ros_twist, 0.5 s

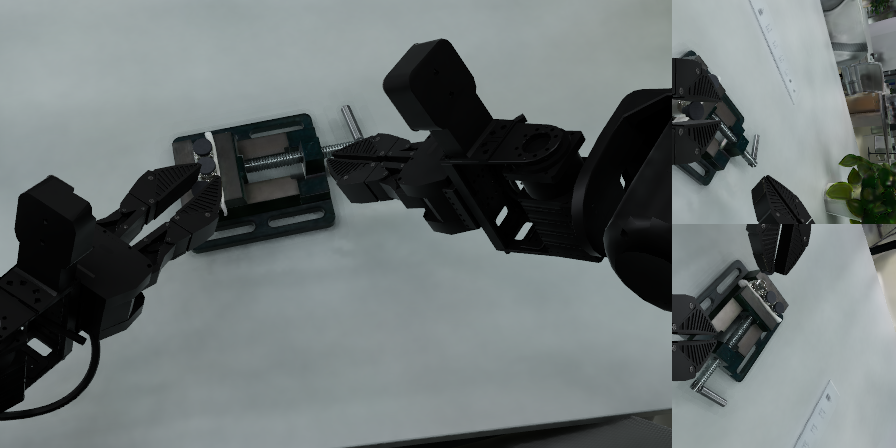R 540 -26 101, 50 54 -68, 74 -68 1, 5. L 536 110 99, 73 -54 -41, -63 -77 -11, 18. Camera 157 28 771, 44 -5 -90, -12 -99 0

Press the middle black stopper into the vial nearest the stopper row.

right_twist: {linear: {x: 0.014, y: 0.054, z: -0.018}, angular: {x: -0.02, y: 0.03, z: 0.18}}
right_gripper: {position: 0.003}
left_twist: {linear: {x: 0.013, y: 0.001, z: -0.003}, angular: {x: -0.15, y: -0.03, z: 0.21}}
left_gripper: {position: 0.003}
